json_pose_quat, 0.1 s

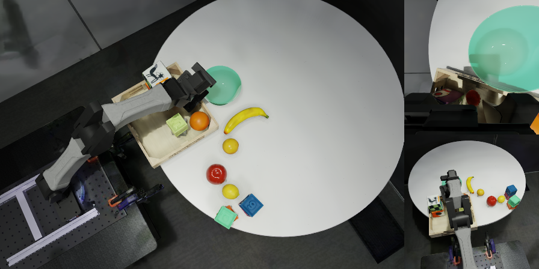R 521 103 59, 32 39 -86, 31 -90 -30, 59. Camera 394 -290 1123, 11 21 -97, 87 -49 -1
{"arm": {"position": [0.521, 0.103, 0.059], "rotation": [0.181, -0.957, -0.125, -0.190], "gripper": 0.059}}

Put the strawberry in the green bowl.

{"arm": {"position": [0.518, 0.102, 0.040], "rotation": [0.178, -0.961, -0.119, -0.174]}}
